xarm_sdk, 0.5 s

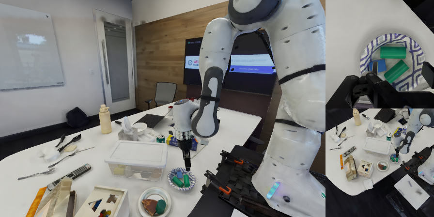R 340 44 126, -14 -11 -98, -62 79 0, 69. Camera 85 557 621, 61 -72 -32, -76 -65 3
arm.set_servo_cartesian([339.8, 43.9, 126.4, -179.9, -10.1, -141.9])
arm.set_gripper_position(663)

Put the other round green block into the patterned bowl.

arm.set_servo_cartesian([338.6, 44.4, 128.2, -180.0, -10.1, -141.8])
arm.set_gripper_position(661)
